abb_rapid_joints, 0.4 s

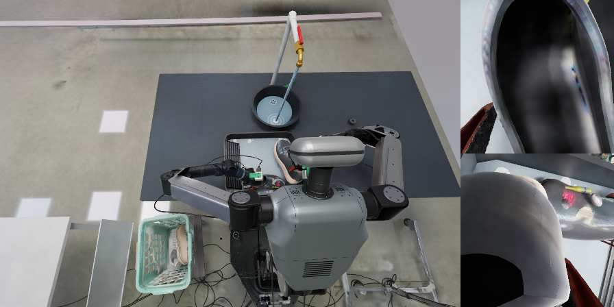R joints 22 144 -39 -14 -69 -84, 225 -54 140, -22 41 -88, -8 90 43, 10. L joints 3 122 -43 27 46 23, 188 130 44, -15 -62 -77, -99 15 6, 73. Camera -67 288 1166, 36 -2 -93, -6 -100 0
T_ROB_R: MoveAbsJ [21.5,143.9,-39.1,-14.0,-69.1,-83.6], vmax, fine, tool0;
T_ROB_R: g_MoveTo 9.9;
T_ROB_L: MoveAbsJ [2.6,122.4,-43.2,27.0,45.8,23.2], vmax, fine, tool0;
T_ROB_L: g_MoveTo 72.9;

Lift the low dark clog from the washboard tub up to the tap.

T_ROB_R: MoveAbsJ [22.0,143.8,-39.0,-14.4,-69.1,-83.3], vmax, fine, tool0;
T_ROB_R: g_MoveTo 0.0;
T_ROB_L: MoveAbsJ [-2.0,119.0,-40.4,22.7,46.9,23.8], vmax, fine, tool0;
T_ROB_L: g_MoveTo 32.1;
